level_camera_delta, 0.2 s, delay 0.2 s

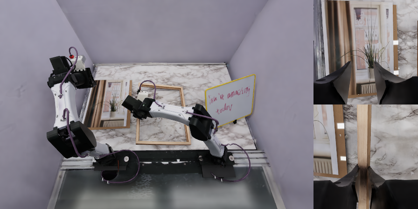R -114 763 372, -20 80 56, 98 22 3, 15. L -368 605 482, 7 68 73, 99 -13 2, 39. Camera 853, 0 87 49, 100 0 0

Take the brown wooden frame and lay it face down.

R506543499500501479485 L462539500494498524501
